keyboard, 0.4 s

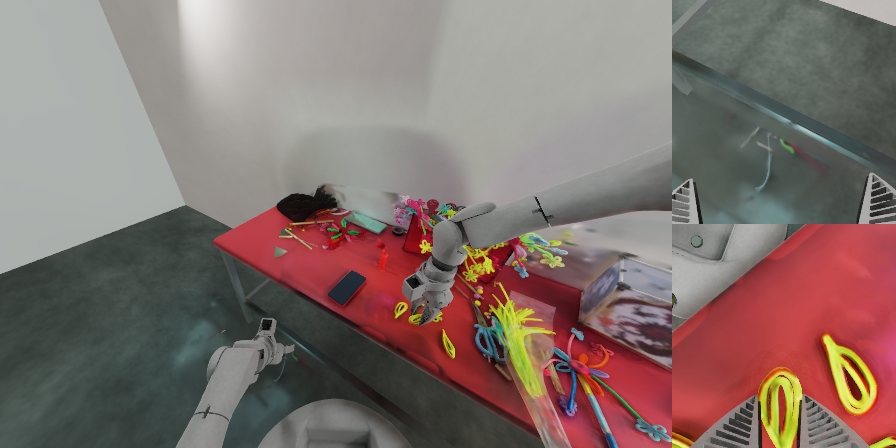R 282 606 382, 0 100 1, -35 -1 94, 28. L -206 840 397, -1 87 50, 100 2 -1, 119. Base. Camera 646, 2 55 83, 100 -3 0

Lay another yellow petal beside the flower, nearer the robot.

R> f1 s2 x3
